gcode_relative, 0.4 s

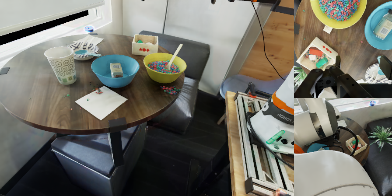R 534 -16 284, 15 -15 -98, 48 87 -6, 67. Camera 342 534 359, 22 -73 -65, -93 -36 9

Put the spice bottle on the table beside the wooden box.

G91 G1 X26.1 Y33.7 Z-35.4 A3.3 B2.5 C-9.3 S59.2
